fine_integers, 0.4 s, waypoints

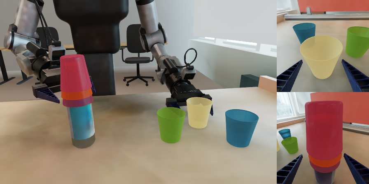R 455 -16 145, 78 61 -14, 61 -79 -1, 102. L 403 348 37, 98 6 -20, 6 -100 0, 98. Camera 965 109 311, -95 8 -31, 10 99 -3
45481,-1573,14513,-19811,-6699,-17175,10194,40338,34761,3664,-24070,-662,-19565,9813

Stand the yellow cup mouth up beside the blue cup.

44428,-2594,15331,-19743,-6746,-17175,10340,38994,34732,4624,-24063,-619,-19580,9924
